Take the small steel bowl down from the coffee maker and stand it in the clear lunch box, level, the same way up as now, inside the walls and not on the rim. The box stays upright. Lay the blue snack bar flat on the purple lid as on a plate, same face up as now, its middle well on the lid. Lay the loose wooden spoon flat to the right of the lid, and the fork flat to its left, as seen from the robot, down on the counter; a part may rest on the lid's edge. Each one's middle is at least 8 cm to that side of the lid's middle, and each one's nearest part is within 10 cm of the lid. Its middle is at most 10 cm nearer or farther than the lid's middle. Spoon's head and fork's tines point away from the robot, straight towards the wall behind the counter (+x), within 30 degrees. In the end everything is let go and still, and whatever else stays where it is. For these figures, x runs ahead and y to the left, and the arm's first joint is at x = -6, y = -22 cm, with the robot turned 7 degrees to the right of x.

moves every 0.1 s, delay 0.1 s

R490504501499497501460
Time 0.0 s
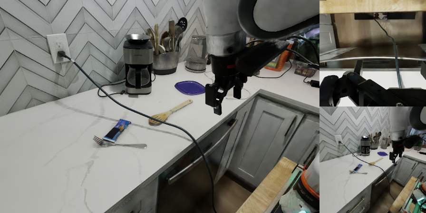C532 R551569361529596504424525440084e638493305

R481508502499494502460
R463515504498488503460
R449521505497484504467
R434525507496479504476
R424528508495477505485
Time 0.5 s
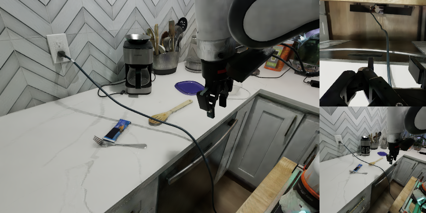C532 R541574362524597506430521432049e633491309

R418529510494475505494
R415530511494474505500
R413530512494474505500
R412530512494473505500
R412530511494473505500
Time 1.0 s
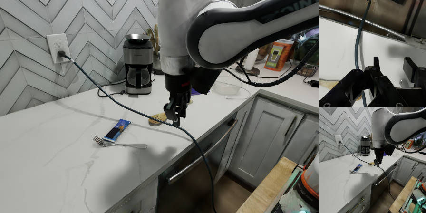C532 R514586365513599506453512413038e616488325

R411531511494473505500
R414532510495475505500
R417532510495476505500
R428531508495479505500
R438529507496481505500
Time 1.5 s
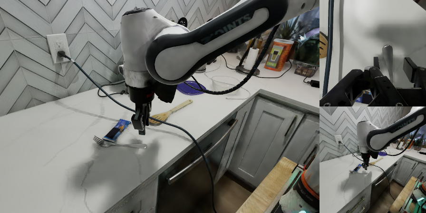C532 R486598368505600503482504402038e596494343

R454524506497485504500
R467519505498488503500
R479510504499492502500
R486502503500495501500
R490496503501497501500
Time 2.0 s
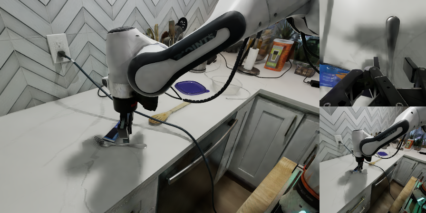C532 R473608369501600499496499400038e585501352

R492494503501497501500
R494494502
R495495503
R497497502
R498499502
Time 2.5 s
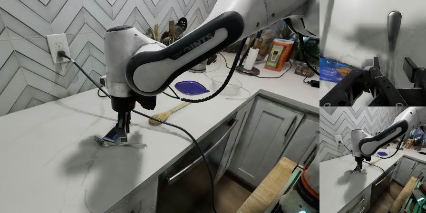C532 R471607369500600500499500400038e584501353

hold
hold
hold
hold
R502499499
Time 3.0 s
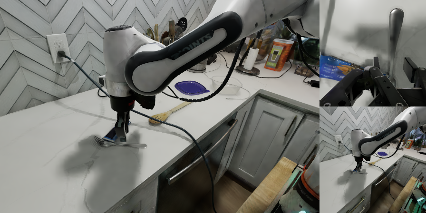C532 R471607370500600500499500400038e584502353

R502499499
R501499500
hold
hold
hold
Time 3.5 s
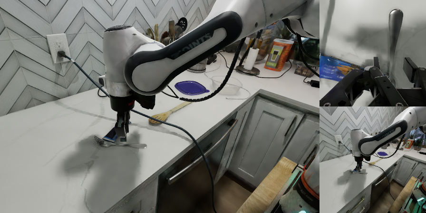C532 R471607369500600500499500400038e584502353

hold
R501502498
R500505497
R500506496
R500509495
R500510495
R500511496
R500511496
R500512497
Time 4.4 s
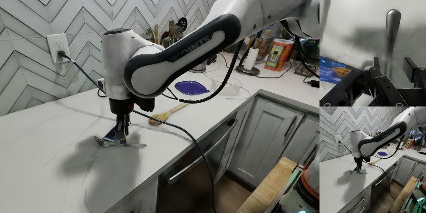C532 R471609368501600499501499400038e583502353

R499512497
R499513498501502502500
R498513499501502502500
R498513499501502502500
R499513499501502503500
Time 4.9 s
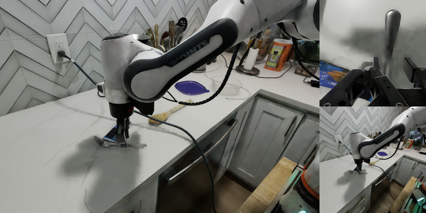C532 R471612367502600499501499400038e582503354

R499514500501503503500
R499512500501503503500
R499512500501502502500
R499512500501502502500
R499513500501502503500
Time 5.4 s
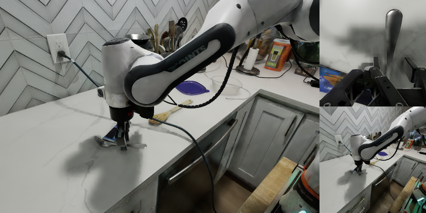C532 R471615367502600499501499400038e581504355

R499514501501502503500
R499515501501502503500
R500518500501502502500
R500500500500500500500
hold
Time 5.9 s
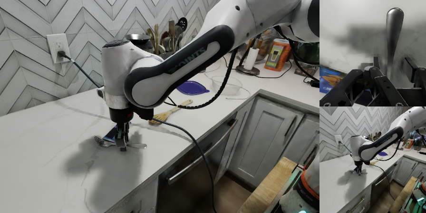C532 R471616367502600500501500400038e581504355

hold
hold
R500500500500500500462
R500500500500500500462
R500500500500500500465
R501501499500500500474
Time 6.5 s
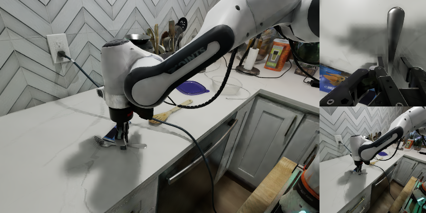C532 R470616368502600500501500400022e581504355

R501502498499500500484
R502502498499500500491
R502502498499500500492
R502502498499500500492
R502502498
R502502498
R502502498
R502502498
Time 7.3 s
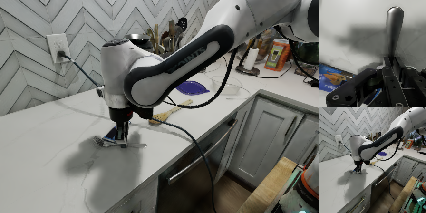C532 R470616368502600500502500400009e581504355

R502502498
R502502498
R502502498
R502502498
R502502498
R502502498
R502502498
R502502498
R502492498
R502483498
R503465501500503500492
R504447505501506500492
R510437513501508501492
R516434521501510501492
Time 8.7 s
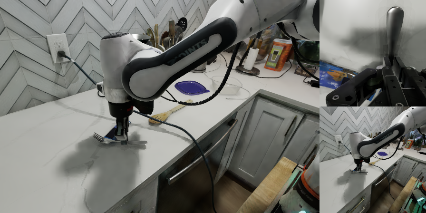C532 R471609367503600498499498400009e583503354

R528442534502512501492
R537452544502512501492
R546466553501513500492
R554478558501513500492
R558489561501513500492
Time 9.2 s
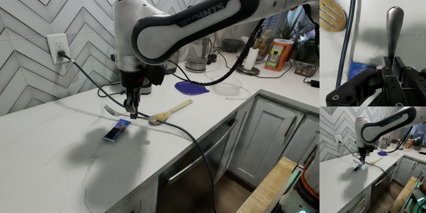C532 R480591381502600498485499401009e592496350

R560495560502513501492
R559497559502513501492
R557498558502513502492
R555498559503513502492
R554498560503513502492
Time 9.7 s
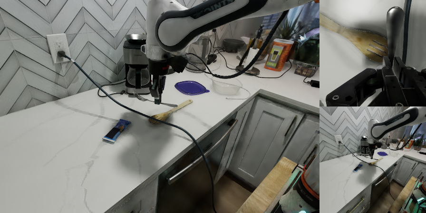C532 R501591405503600497469498405009e601493349

R550498562503513503492
R547497563503513503492
R541497566503513503492
R535497569503513502492
R523496574502513502492
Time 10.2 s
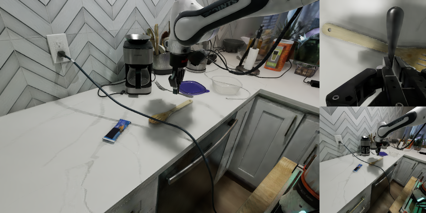C532 R521591429503600498453499412009e605493352

R511495580502513502492
R496498583502512502492
R488501583501512500492
R484510574501511499492
R484518567501511498492
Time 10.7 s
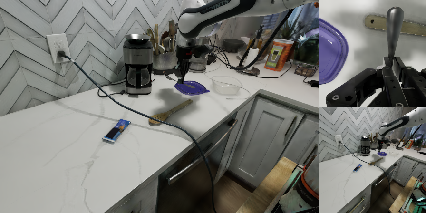C532 R526590454499600499441498419009e602497363

R486530554501511498492
R490539544501511498492
R493540532502511498492
R495538525503510498492
R495530519504507499492
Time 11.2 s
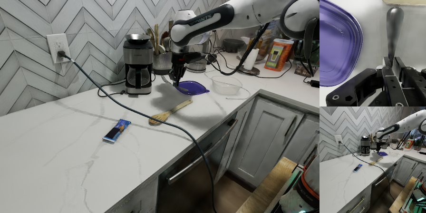C532 R523603468500600496432497426009e596508377

R496523516504505499492
R496515514504504499492
R497511513505503499492
R498508513505503499492
R498507512505502500492
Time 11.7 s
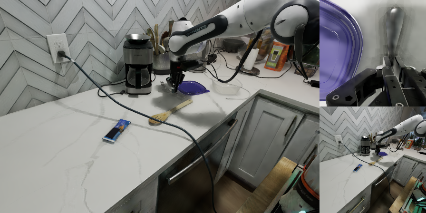C532 R523613469500600496430497429009e594511380

R499505511504502500492
R500502511504502499492
R500501510504502499492
R500499510504502499492
R500499510504502499492
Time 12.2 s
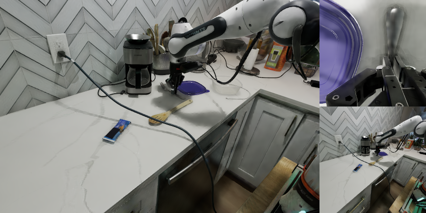C532 R522614470500600496430497429009e594512381

R500499510504502499492
R499499509504502500492
R499499506
R499500503
hold
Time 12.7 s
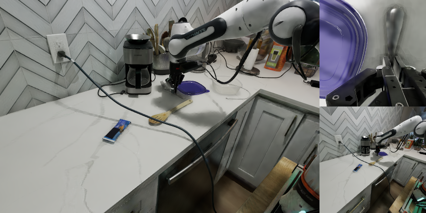C532 R522614472500600500429500430009e594512381

hold
hold
hold
R500500499499500500521
R500500499499500500521
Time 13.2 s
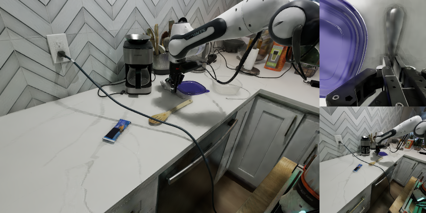C532 R522614472500600500428500430009e594512381

R501500499499500500520
R501500500499500500511
hold
hold
hold
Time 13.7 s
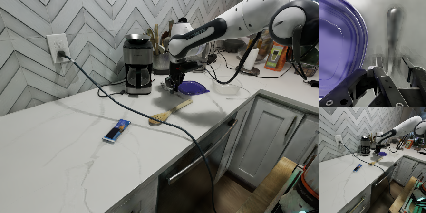C532 R522614472500600500428500430030e594512381

hold
hold
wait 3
R500490499
R500480500
R499463497500504500540
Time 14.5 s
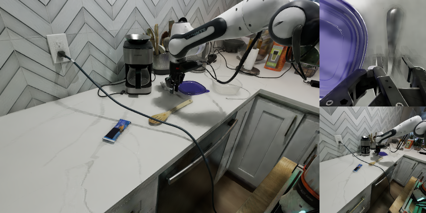C532 R522613472500600499428500430030e594512381

R498448494500509500540
R495440483500513500540
R491438473500515500531
R485446458500517501522
R480456446500518501514
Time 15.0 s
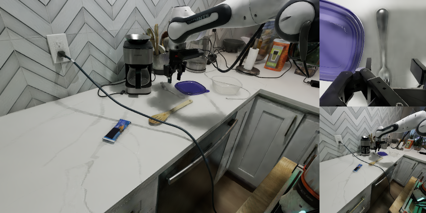C532 R520596470501600500421501439063e595509377

R476471433500520501505
R476483423499521501500
R475493417499522500500
R476498416499522500500
R474500418500522501500
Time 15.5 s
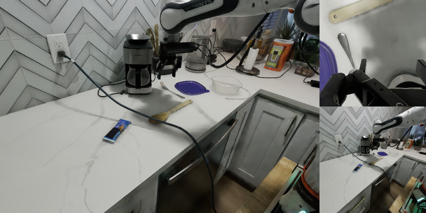C532 R507586448501600500409501459073e594502367

R472500421500523501500
R467500426501523502500
R463500429501523502500
R458501434501523502500
R455502438501523502500
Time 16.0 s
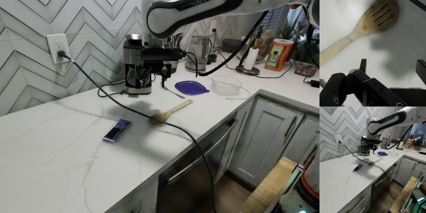C532 R492586419502600499401502485073e592499358

R450503443502522501500
R444505448502522501500
R443513455501521500500
R445521460501520500500
R454533470500519499500
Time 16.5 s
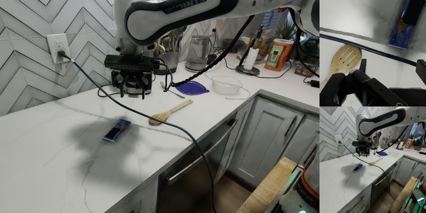C532 R473586396500600499401500512073e585502355

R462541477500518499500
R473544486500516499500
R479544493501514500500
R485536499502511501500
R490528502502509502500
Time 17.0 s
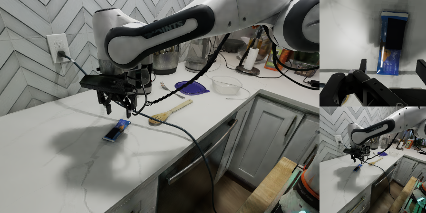C532 R463601387502600498405503531073e574510356

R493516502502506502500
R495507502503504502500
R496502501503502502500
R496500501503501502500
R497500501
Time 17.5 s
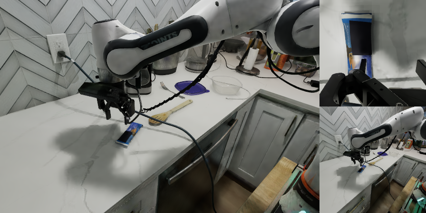C532 R461606388502600497407503536073e572512357

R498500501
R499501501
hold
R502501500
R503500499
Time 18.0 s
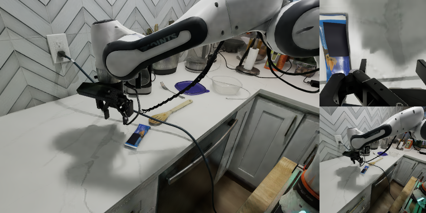C532 R460607388500600500407500537073e572512356

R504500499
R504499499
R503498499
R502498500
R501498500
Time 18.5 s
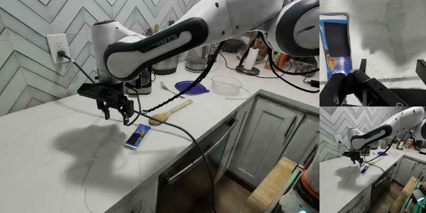C532 R460607388500600500407500537073e572512356

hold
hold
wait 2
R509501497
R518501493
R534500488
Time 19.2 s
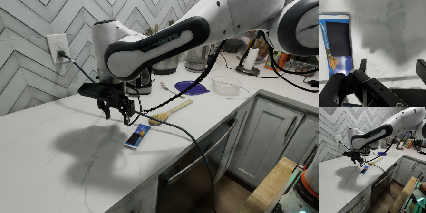C532 R461607388501600500407500537073e573510355

R547498482
R552497480
R553496477
R544495479
R535496482497500501500
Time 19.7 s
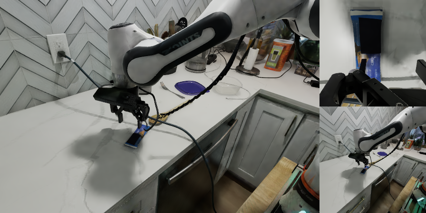C532 R475607384502600502407501537073e582502351

R521497486497499501500
R510498490497499501500
R502499492497499502500
R498499493496499502500
R497499494496499502500
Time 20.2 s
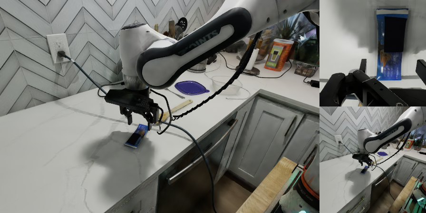C532 R483607381502600503407501537073e589498348

R497498494496499501500
R497498496497499501500
R497498497
R498498499
R498499500
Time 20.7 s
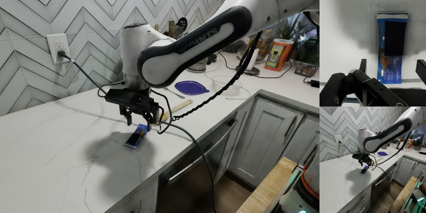C532 R483607380501600499407501537073e589497348

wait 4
R499503501
R499506501
R499507501
R499510501
R498513501
R498514501
R498516501
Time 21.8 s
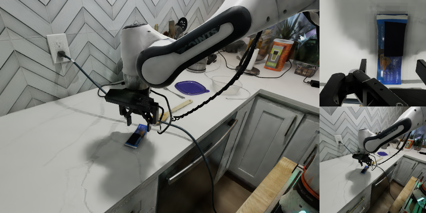C532 R482607380501600499407501536073e589498348

R499516502501499500500
R499515502
R500515502
R501516502
R501515502
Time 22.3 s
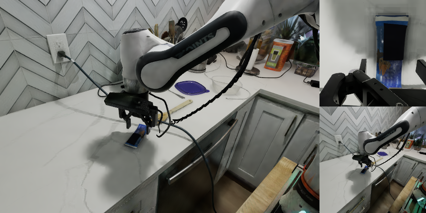C532 R482610379500600498407501536073e588499349

R501515503
R501516503
R501515503
R501515504
R502516504
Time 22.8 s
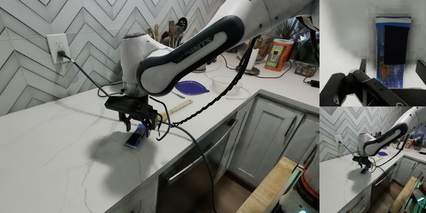C532 R482614379500600498407501536073e587499350

R502516504
R502517504
R502517505
R502517505
R502517505503500499500
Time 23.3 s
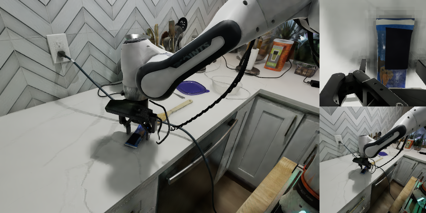C532 R481617379500600497407501536073e586500351

R502517506503500499500
R500500500500500500500
hold
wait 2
R500500500500500500460
R500500500500500500460
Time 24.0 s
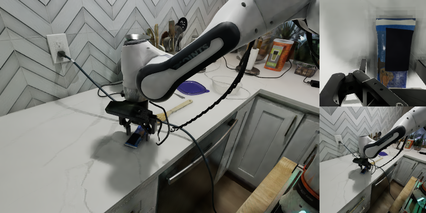C532 R481618379500600497407501536071e585500351

R501501500500500500460
R503503499500500499460
R504505498500500499460
R504507498499500499460
R504507499499500499461
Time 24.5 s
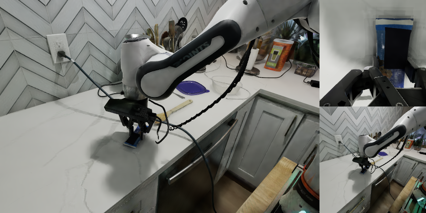C532 R480616379499600497407500536040e586500351

R504507499499500499462
R504507499500500499462
R504507499
R504507499
R504507499
R504507499
R504507499
R504507499
R504507499
R504507499
R504507499
R504507499
R504507499
R504507499
R504500499
R504493499
R503486497500498499490
R502478495500495499490
R501463491500491499490
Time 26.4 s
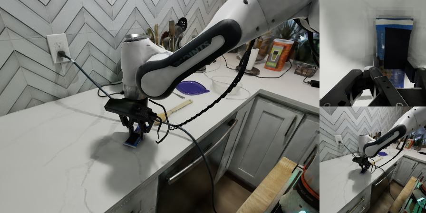C532 R481615379499600497406500535039e586500350

R499451489500487499490
R500443492500485499490
R502440496501484499490
R508448507501485499490
R513457516500486499490
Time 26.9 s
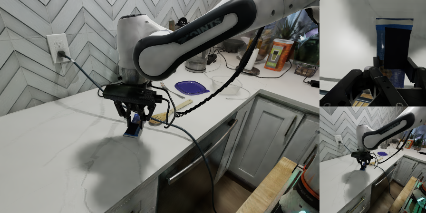C532 R480599375499600497402500519039e591497347

R521471532500484499490
R527481544500483499490
R534491556500480499490
R539497564500478499490
R543501567500476499490
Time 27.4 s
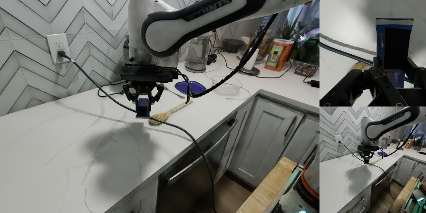C532 R487590389500600498400500496039e596494347

R545502568500475500490
R545502567501474500490
R544501566501474501490
R542501566501474501490
R540502567502474502490
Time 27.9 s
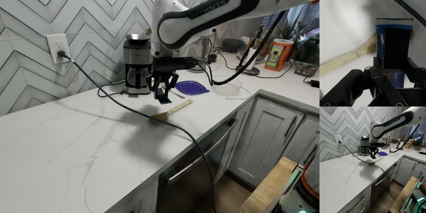C532 R504592416502600497407500464039e599494352

R538503568502474502490
R536504569502474502490
R535505571501474501490
R532505573501474501490
R530505576501474501490
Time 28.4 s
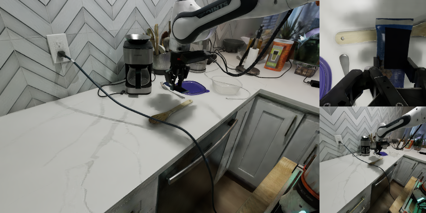C532 R522592441501600498424500435039e602495358

R530506577501474501490
R530506578501475501490
R531506578501475501490
R530509577500475500490
R530513575500474500490
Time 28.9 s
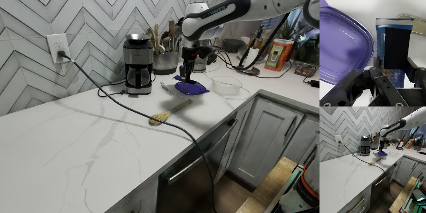C532 R537594467500600500449500414039e602500369

R526519567500476500490
R522525561500479499490
R514529545499482499490
R507531533500485499490
R501528521500490499490
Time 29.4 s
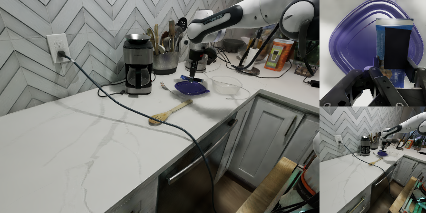C532 R548603487499600500475500403039e603509382

R497525514501494499490
R495518512502497499490
R495514511502498499490
R496511511503499499490
R497510511503499499490
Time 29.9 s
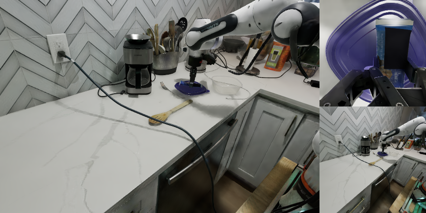C532 R548611489499600497482497402039e602513386

R498507511503499499490
R498505510503499499490
R498503510503500499490
R498501510503500499490
R499501509503500499490
